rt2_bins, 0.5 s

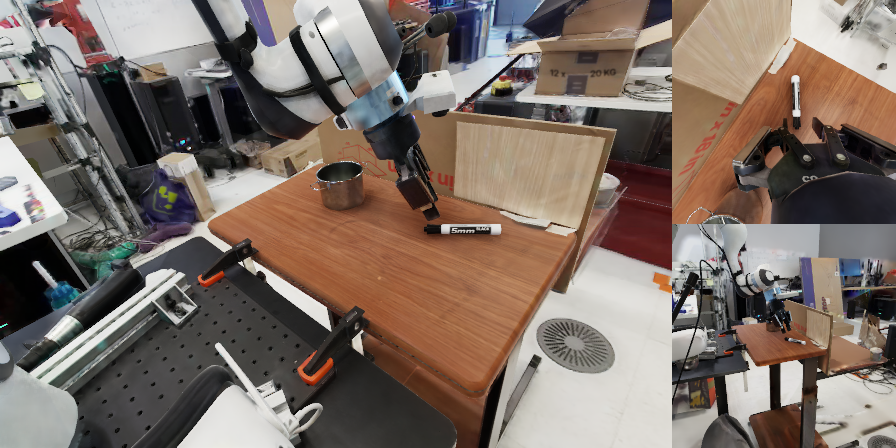R 588 -75 57, 25 -34 -91, -81 -59 0, 48. Camera 162 -357 361, 52 66 -54, 72 -68 -13

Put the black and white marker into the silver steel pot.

0 135 117 112 128 128 128 112
